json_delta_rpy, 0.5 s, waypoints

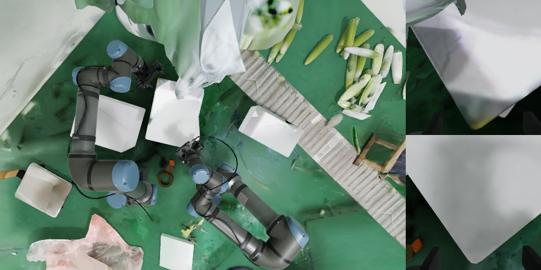R 272 -134 422, 26 22 -94, 65 -76 0, 87. L 625 31 426, -28 -34 -90, -70 71 -5, 87. Camera 452 -213 1565, -10 0 -99, 1 -100 0

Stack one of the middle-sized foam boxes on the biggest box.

{"right": {"position": {"x": -3.2, "y": -0.4, "z": -23.1}, "rotation": {"roll": 0.0, "pitch": 0.1, "yaw": 0.0}}, "left": {"position": {"x": 3.1, "y": 0.2, "z": -31.2}, "rotation": {"roll": 0.0, "pitch": 0.1, "yaw": 0.0}, "grip": 1.00}}
